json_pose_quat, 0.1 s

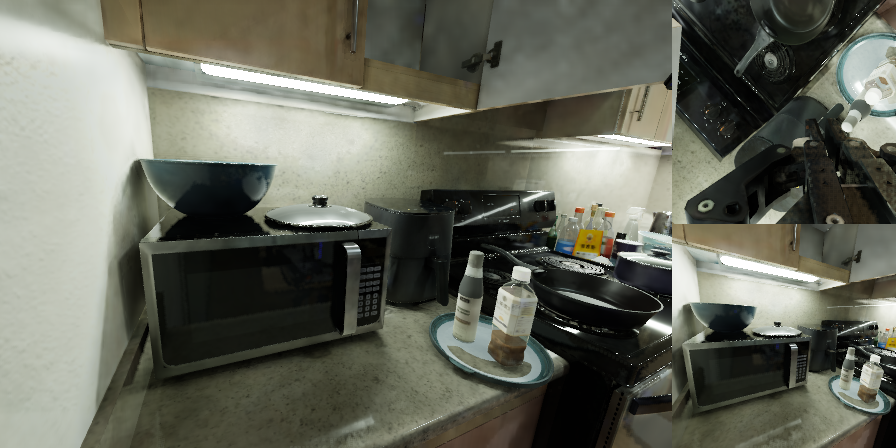R 310 -181 562, 46 -36 -81, -43 71 -56, 10. Camera 169 468 413, 85 -48 -21, -48 -88 5
{"arm": {"position": [0.310, -0.181, 0.562], "rotation": [0.173, -0.282, 0.909, -0.253], "gripper": 0.010}}

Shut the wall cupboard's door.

{"arm": {"position": [0.283, -0.222, 0.582], "rotation": [0.176, -0.317, 0.875, -0.320], "gripper": 0.009}}
